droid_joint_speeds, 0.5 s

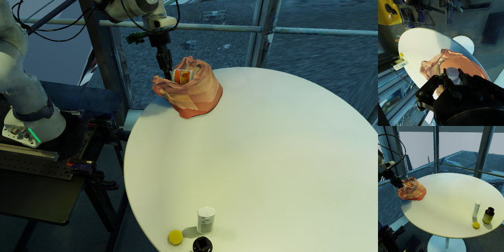R joints 16 12 27 -134 -49 123 73, 427 236 102, 32 -48 -82, -2 86 -51, 40. Camera 655 -604 862, -11 63 -77, 98 18 0

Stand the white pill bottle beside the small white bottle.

[-0.11, -0.24, -0.13, 0.00, -0.09, -0.20, -1.03, 1.00]
